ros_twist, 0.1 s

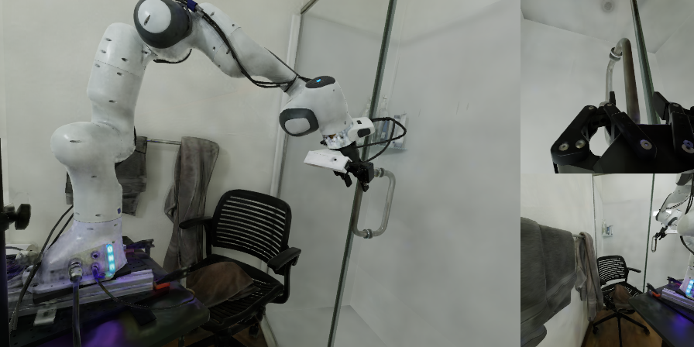R 566 -455 424, 62 -14 -77, 23 97 0, 56. Camera -206 -752 545, 73 66 -15, 68 -73 11

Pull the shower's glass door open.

twist: {linear: {x: 0.025, y: -0.006, z: -0.030}, angular: {x: -0.01, y: 0.07, z: -0.01}}
gripper: {position: 0.050}
